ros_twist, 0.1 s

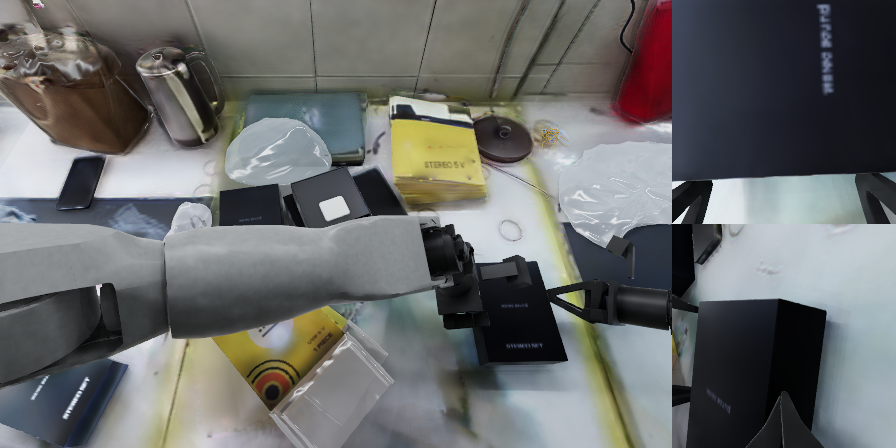R 442 -472 55, 35 68 -64, 15 -72 -68, 0. L 446 -326 40, 0 -47 -88, -100 1 0, 89. Camera 254 -105 639, 49 2 -87, 1 -100 -1

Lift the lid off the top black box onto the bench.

right_twist: {linear: {x: -0.011, y: 0.006, z: -0.027}, angular: {x: 0.02, y: 0.06, z: 0.00}}
right_gripper: {position: 0.000}
left_twist: {linear: {x: 0.000, y: 0.008, z: -0.024}, angular: {x: 0.02, y: 0.02, z: 0.03}}
left_gripper: {position: 0.089}
